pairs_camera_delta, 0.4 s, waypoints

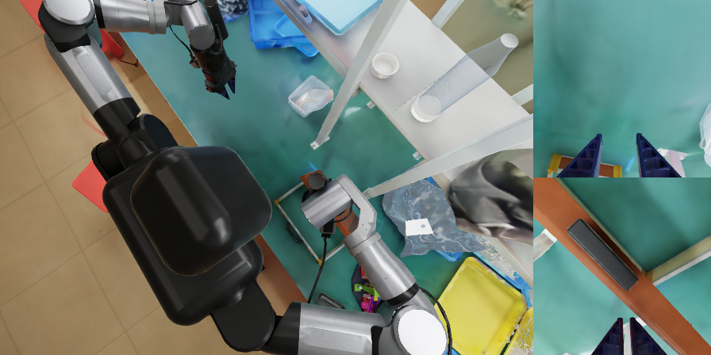R 194 54 817, 20 8 98, -98 -4 21, 8. L -131 -300 897, 14 32 94, 58 -79 19, 29. Camera 1044, 0 -23 -97

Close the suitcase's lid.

R: position x=-17 y=+14 z=+7 rotation rx=-2.3 ry=-3.3 rz=+0.7 grip=+1 | L: position x=+0 y=+0 z=+0 rotation rx=-0.1 ry=+0.1 rz=+0.1 grip=+1
